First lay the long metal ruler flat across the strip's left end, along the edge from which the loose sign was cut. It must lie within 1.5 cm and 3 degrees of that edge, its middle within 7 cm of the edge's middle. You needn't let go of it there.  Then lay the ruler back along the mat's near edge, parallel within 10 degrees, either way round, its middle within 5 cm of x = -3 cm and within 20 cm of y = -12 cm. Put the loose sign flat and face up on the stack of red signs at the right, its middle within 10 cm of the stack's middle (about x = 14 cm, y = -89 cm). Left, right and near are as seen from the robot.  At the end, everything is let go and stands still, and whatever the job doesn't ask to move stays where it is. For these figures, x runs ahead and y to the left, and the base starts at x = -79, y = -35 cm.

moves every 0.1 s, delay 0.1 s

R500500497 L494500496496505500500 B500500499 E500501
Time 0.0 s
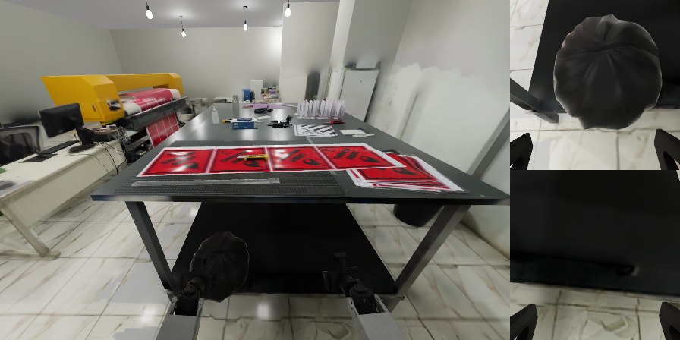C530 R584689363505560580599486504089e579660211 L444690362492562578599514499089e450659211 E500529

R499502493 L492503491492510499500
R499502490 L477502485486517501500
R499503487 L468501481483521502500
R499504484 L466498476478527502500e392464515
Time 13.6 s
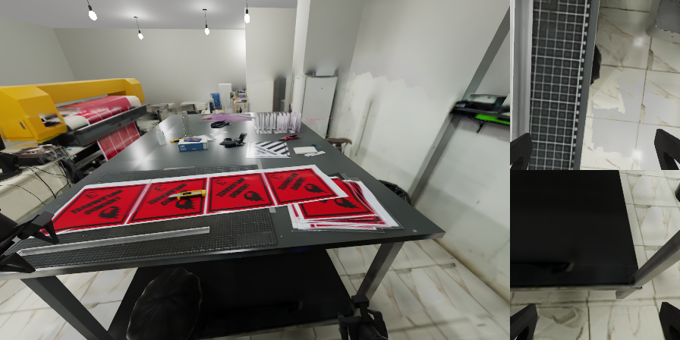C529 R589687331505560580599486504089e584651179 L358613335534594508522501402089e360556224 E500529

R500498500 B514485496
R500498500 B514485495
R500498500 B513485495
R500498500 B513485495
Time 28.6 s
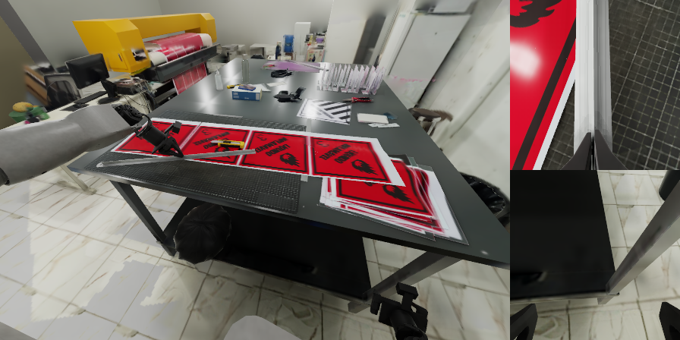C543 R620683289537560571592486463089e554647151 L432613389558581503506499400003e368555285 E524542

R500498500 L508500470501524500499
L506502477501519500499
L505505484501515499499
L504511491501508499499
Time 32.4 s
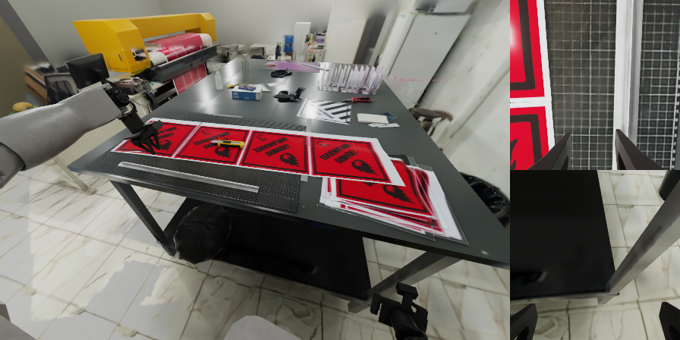C543 R620683289537560571592486463089e554647151 L400608398526596494477500403032e375558294 E524542

R500498500 L456491532503499511505
R500498500 L459491532504500511505
R500498500 L458492531504500512506
R500498500 L457493531503499512500
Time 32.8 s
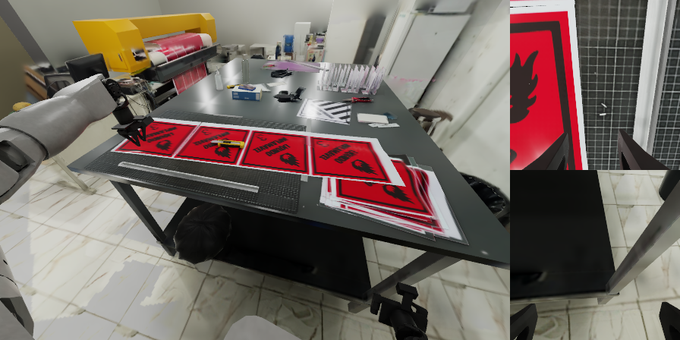C543 R620683289537560571592486463089e554647151 L381606410507600499477500403038e382560303 E524542

L470507523502499507500
R500498500 L485520515501500503500
L494525505
L498522500
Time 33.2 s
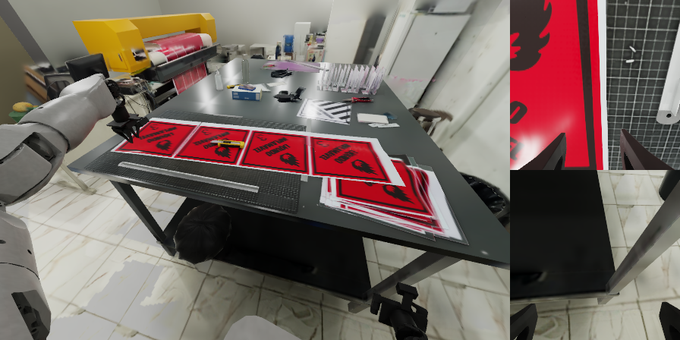C543 R620683289537560571592486463089e554647151 L372610417500600501479501402039e388562309 E524542

R500498500 L499510499
R500498500 L498501498
R500498500 L498497499
L498497499
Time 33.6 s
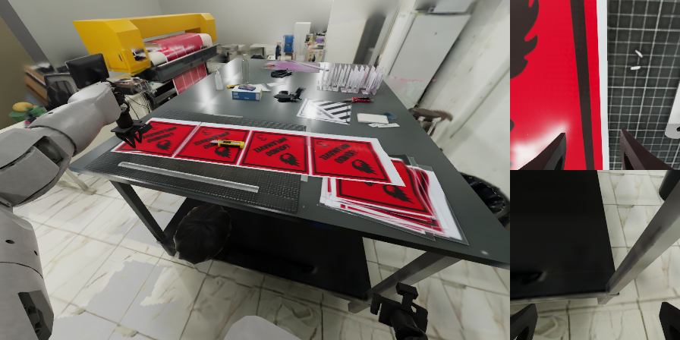C543 R620683289537560571592486463089e554647151 L372616417499600500478500402039e389563310 E524542

R500498500 L498497499
R500498500 L498497499
R500498500 L498497499
R500498500 L499497500
R500498500 L500497500
L500497500
L500498500
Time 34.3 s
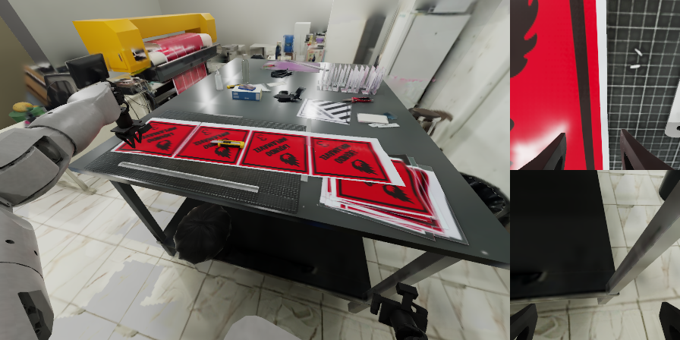C543 R620683289537560571592486463089e554647151 L372616417499600500478500402039e389563310 E524542

hold
L500498500
R500498500 L500498500
R500498500 L500498500
R501498500 L500498500
L500498500
R500498500 L503505497500498500500
R500498500 L507513494500497500500
L505518492500497500500
R500498500 L501521490499497501500
L499517494
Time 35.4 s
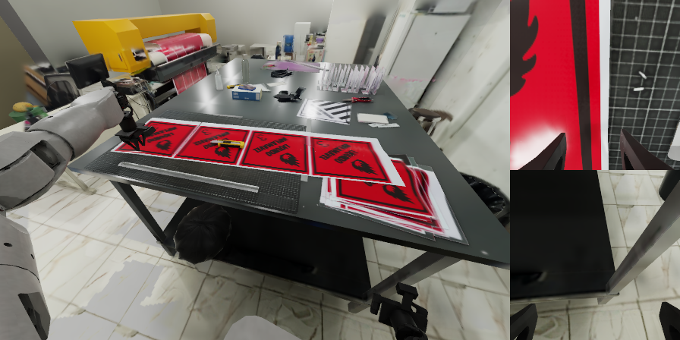C543 R620683289537560571592486463089e554647151 L375621416500600501481501402039e387564308 E524542

L497513496
L499510499
R500498500 L499509499
L499505499
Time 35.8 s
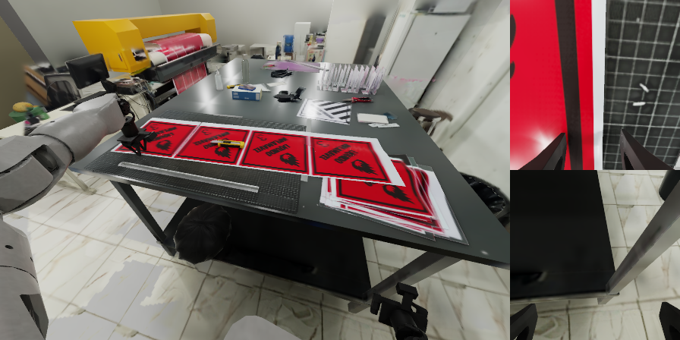C543 R620683289537560571592486463089e554647151 L374625415500600501482501402039e386565307 E524542

R500498500 L500502499
L501501499500500500461
R500498500 L501501499500500500461
L499501498499500501476
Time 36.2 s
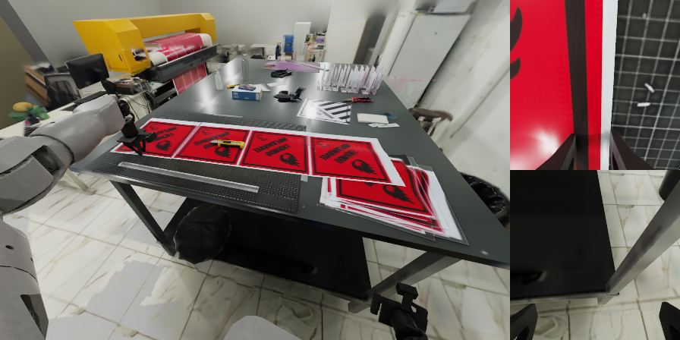C543 R620683289537560571592486463089e554647151 L374625415500600502482502402009e386566307 E524542

L499502498499500501493
R500498500 L499501499499500500493
L500500499500500500493
R500498500
hold
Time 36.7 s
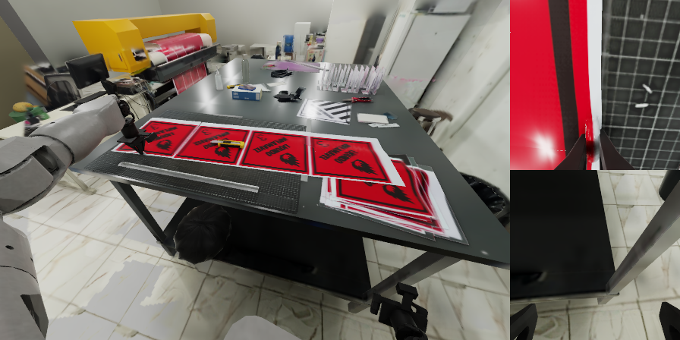C543 R620683289537560571592486463089e554647151 L374626415500600502482502402009e386566307 E524542

R500498501
R500498500
R500498500
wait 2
R500498500
hold
R500498500
R500498500
hold
R500498500
R500498500
R500498501
R500498500
R500498500
L500482502501500500493
L501465505503500500493
R500498500 L502436511506500499493
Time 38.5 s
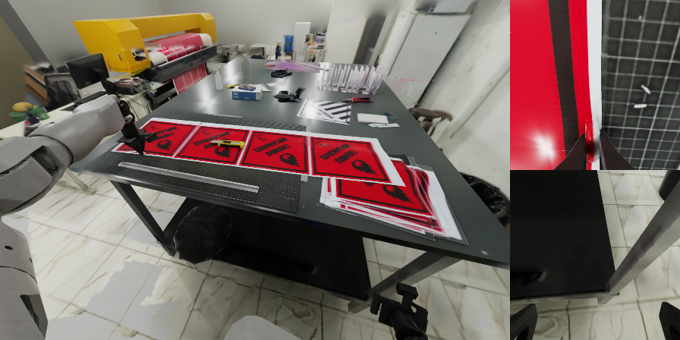C543 R620683289537560571592486463089e554647151 L375624414499600500482500402009e386564306 E524542

R500498500 L503413517510500497493
L503399521512499496493
R500498500 L501400519511499497493
R500498500 L504402521511500497493
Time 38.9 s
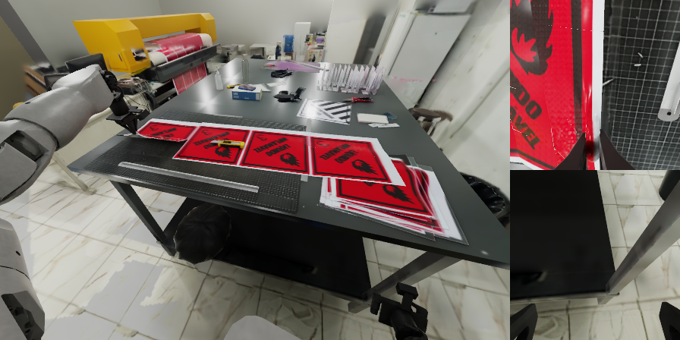C543 R620683289537560571592486463089e554647151 L375593419501599511483511402009e386557308 E524542

L507400523512500497493
R500498500 L512396528512501497493
L513390530513501497493e542456536
L521384531514501496493e548447536
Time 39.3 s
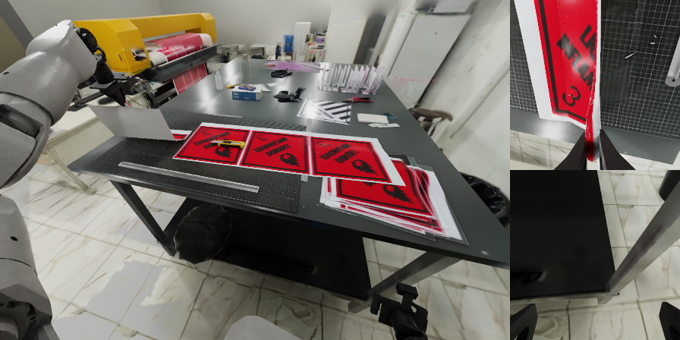C543 R620683289537560571592486463089e554647151 L375566426502598521484521404009e392549314 E524542

L529377531515501496493e554436534
L555387520512508496493e537445521
R500498500 L580395509510515497493e521446508
R500498500 L602415495508520497493e499458493
